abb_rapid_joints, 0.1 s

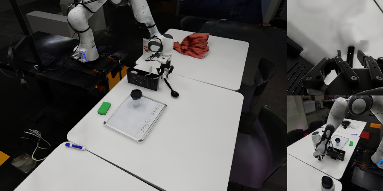R joints 16 51 -4 -106 3 156 59, 598 131 30, -1 -2 -100, 76 65 -1, 44. Camera 943 -1058 929, -30 68 -67, 92 40 0
MoveAbsJ [16.2,50.5,-3.7,-106.4,2.8,156.1,58.8], vmax, fine, tool0;
g_MoveTo 44.2;

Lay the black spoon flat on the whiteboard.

MoveAbsJ [15.2,53.8,-2.9,-103.1,3.3,156.3,58.1], vmax, fine, tool0;
g_MoveTo 44.8;
